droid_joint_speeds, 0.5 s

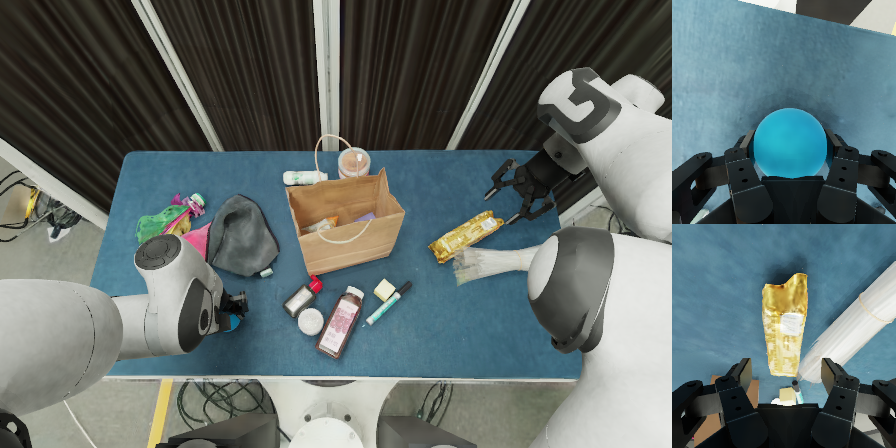R joints -14 39 -10 -90 25 96 -21, 553 -399 115, -31 49 -82, -85 -53 1, 62. L joints -18 4 12 -164 -12 160 126, 315 221 35, -14 -4 -99, -25 97 -1, 55. Camera 182 -44 885, 39 2 -92, 2 -100 -2

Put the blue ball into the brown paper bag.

[0.00, 0.00, 0.00, 0.00, 0.00, 0.00, 0.00, 0.28, 0.00, -0.02, 0.01, 0.00, 0.03, -0.04, -0.01, 0.82]
